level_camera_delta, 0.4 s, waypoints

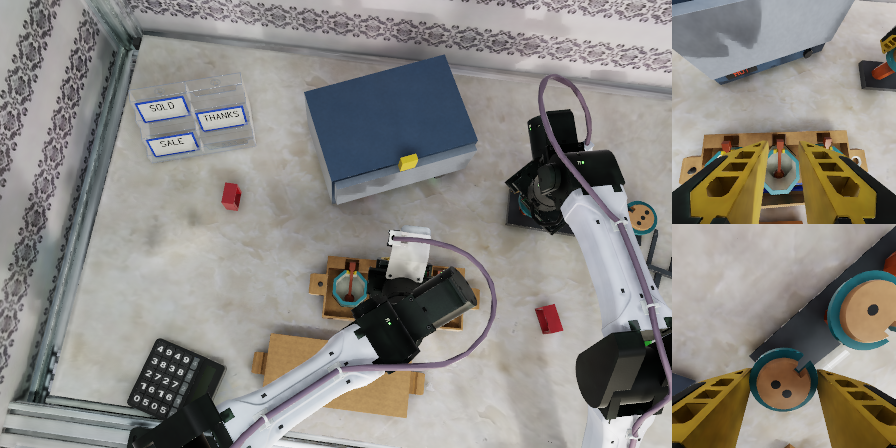R 348 883 262, 20 97 15, 61 -1 -79, 59. L 106 835 141, 13 79 60, 99 -6 -13, 27. Camera 946, 0 97 24, 100 0 0

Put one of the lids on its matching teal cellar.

R499467501508499501459 L528475496496523465506
